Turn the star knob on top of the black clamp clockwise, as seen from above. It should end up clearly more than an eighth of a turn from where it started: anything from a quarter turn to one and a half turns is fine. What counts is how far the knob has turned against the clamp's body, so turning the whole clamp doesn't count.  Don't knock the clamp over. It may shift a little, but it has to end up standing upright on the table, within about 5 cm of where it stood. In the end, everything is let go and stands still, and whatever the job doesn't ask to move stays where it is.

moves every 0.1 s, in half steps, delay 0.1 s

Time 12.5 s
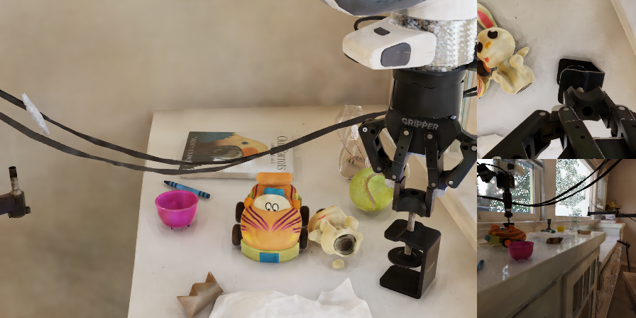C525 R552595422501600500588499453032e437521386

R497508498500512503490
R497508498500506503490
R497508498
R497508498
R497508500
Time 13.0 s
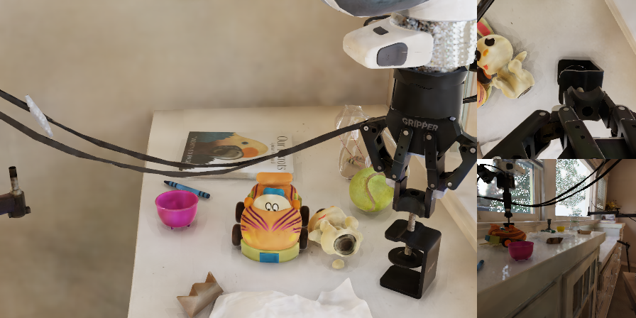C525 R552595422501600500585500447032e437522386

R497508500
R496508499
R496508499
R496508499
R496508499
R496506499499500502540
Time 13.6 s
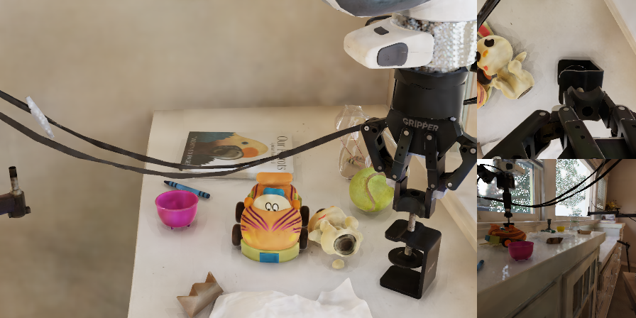C525 R552595422500600500585500447032e437522387

R496506499499500502540
R496502499499500502540
R500492500500500500540
R500458500502500497539
R502426501502500497530
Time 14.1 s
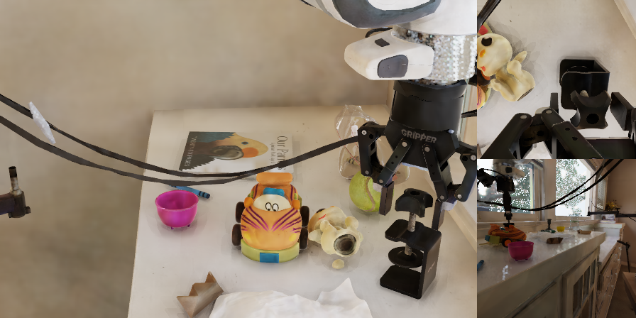C525 R551599422498600499585501447063e438523387

R502378501502500497521
R500344500502500497512
R503370500
R506410499502500494500
R507452498
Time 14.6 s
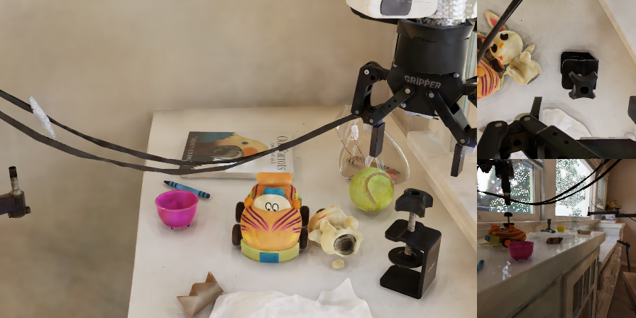C525 R551582422498600499585501447089e438523387

R506476495
R505482494
R505480494
R505478494
R502482494
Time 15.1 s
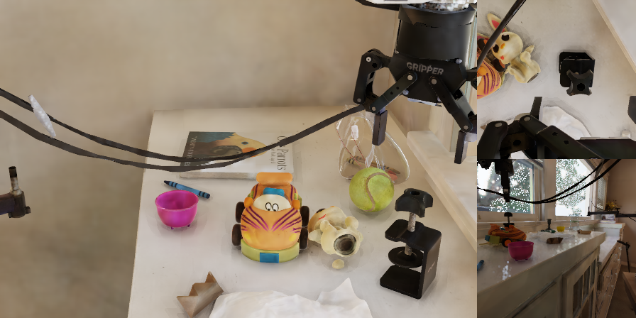C525 R551580422499600499585500447089e438523387

R500488497
R497494500
R494498501
R494500501
R496500499
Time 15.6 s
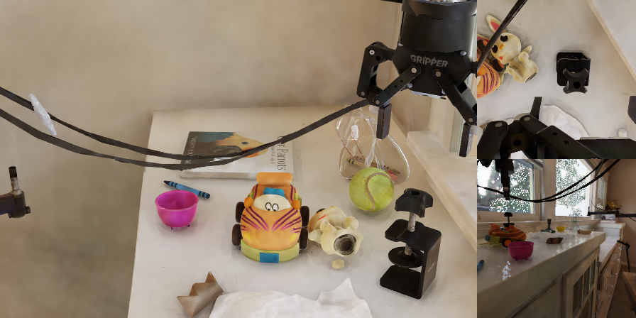C525 R552578422500600500585500447089e438523386

R497500498
R495500496
R495500496
R497500498
R497502498
R497502498
R497502498
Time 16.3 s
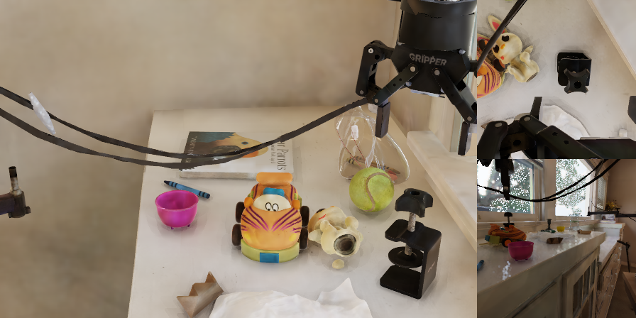C525 R552578422500600500585500447089e438523386

hold
hold
hold
hold
hold
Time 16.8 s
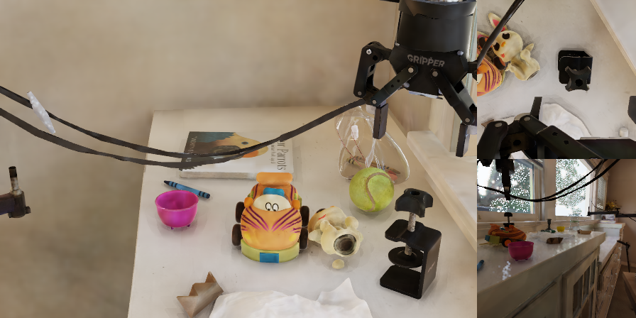C525 R551578421500600500585500447089e438522386

hold
R504502501
R504502501
R504502501
R504502501
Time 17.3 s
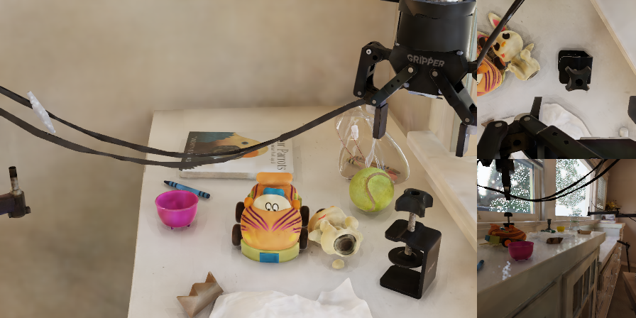C525 R551578421500600500585500447089e438522386

R504502501
R504500501
R504500501
hold
hold
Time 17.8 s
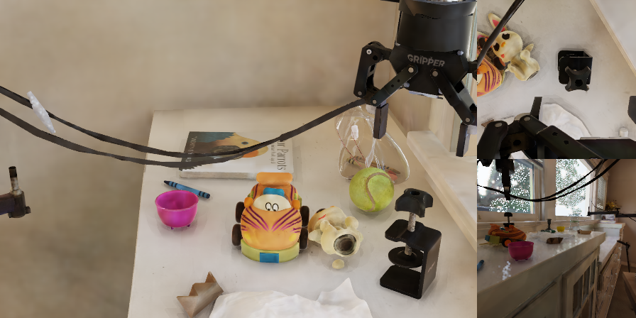C525 R551578421500600500585500447089e438522386

done
